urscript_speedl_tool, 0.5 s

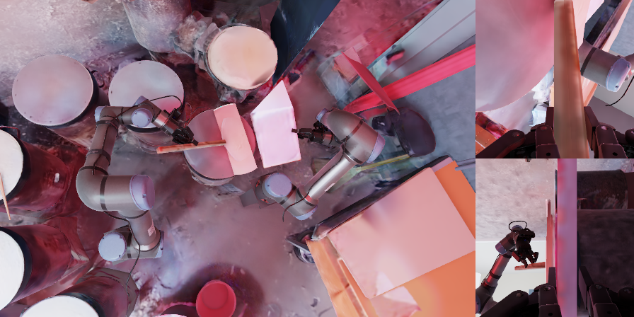R 502 1535 491, -99 -4 15, -4 100 0, 24. L -39 1388 360, 79 38 -48, 51 -84 18, 30. Camera 2313, 12 97 21, 99 -12 0

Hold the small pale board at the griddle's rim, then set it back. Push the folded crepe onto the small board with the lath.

speedl(in_tool([-0.002, 0.000, 0.014, 0.00, 0.00, 0.00]), a=5) # right
rq_move(255) # right
speedl(in_tool([0.018, 0.019, 0.023, 0.00, 0.02, 0.00]), a=5) # left
rq_move(255) # left
